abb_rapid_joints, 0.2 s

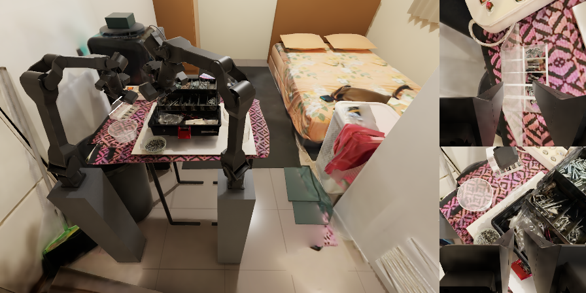R joints 49 89 88 -57 0 -1, 254 -15 199, 34 41 -85, 77 -64 0, 12. L joints -15 107 84 -48 -17 7, 420 249 74, 38 20 -90, -27 -91 -31, 38. Camera -462 -249 628, 71 0 -70, 1 -100 0
T_ROB_R: MoveAbsJ [49.3,89.3,88.5,-57.2,-0.3,-0.8], vmax, fine, tool0;
T_ROB_R: g_MoveTo 12.2;
T_ROB_L: MoveAbsJ [-15.2,106.8,83.8,-47.6,-16.8,6.9], vmax, fine, tool0;
T_ROB_L: g_MoveTo 38.4;

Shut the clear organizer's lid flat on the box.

T_ROB_R: g_MoveTo 14.1;
T_ROB_L: MoveAbsJ [-15.2,107.0,83.1,-46.7,-16.3,6.8], vmax, fine, tool0;
T_ROB_L: g_MoveTo 46.6;
